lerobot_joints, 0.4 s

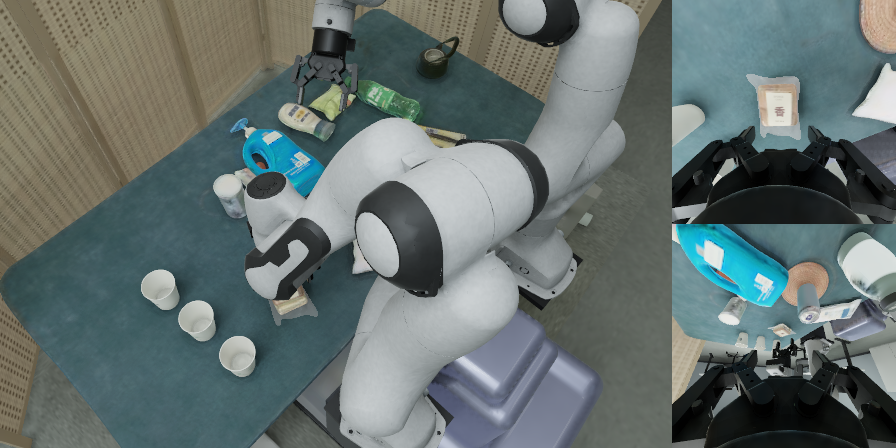R joints -12 12 14 -114 37 96 2, 480 -82 264, -39 62 -67, -85 -53 1, 85. L joints 27 -15 -42 -170 -19 151 -15, 286 216 78, -11 4 -99, -42 -91 1, 85. Camera -111 491 1121, 35 -38 -86, -72 -70 1
{"right_j1.pos": -12.2, "right_j2.pos": 11.9, "right_j3.pos": 14.5, "right_j4.pos": -113.9, "right_j5.pos": 37.3, "right_j6.pos": 96.0, "right_j7.pos": 1.7, "right_grip.pos": 100, "left_j1.pos": 27.5, "left_j2.pos": -15.4, "left_j3.pos": -41.6, "left_j4.pos": -170.5, "left_j5.pos": -19.1, "left_j6.pos": 150.7, "left_j7.pos": -15.3, "left_grip.pos": 100}

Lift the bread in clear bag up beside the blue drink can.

{"right_j1.pos": -12.2, "right_j2.pos": 11.9, "right_j3.pos": 14.5, "right_j4.pos": -113.9, "right_j5.pos": 37.3, "right_j6.pos": 96.0, "right_j7.pos": 1.7, "right_grip.pos": 100, "left_j1.pos": 31.4, "left_j2.pos": -11.0, "left_j3.pos": -43.9, "left_j4.pos": -170.3, "left_j5.pos": -14.8, "left_j6.pos": 154.7, "left_j7.pos": -19.8, "left_grip.pos": 100}
